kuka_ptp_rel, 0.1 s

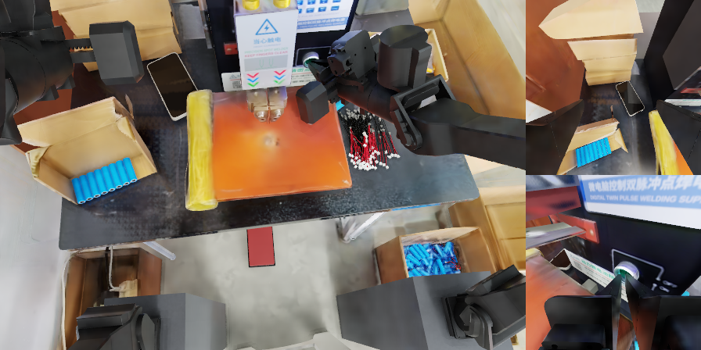R joints 23 98 49 25 -12 -5, 426 -50 138, 74 54 -40, 58 -81 -1, 4. L joints 1 69 74 -45 -1 0, 348 280 296, 77 3 -64, 3 -100 -1, 86. Camera 26 69 641, 37 -3 -93, -7 -100 0

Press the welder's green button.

R: PTP_REL {A1 -0.01, A2 -2.94, A3 -2.29, A4 -0.85, A5 0.56, A6 0.79}
R: GRIP(23.4)
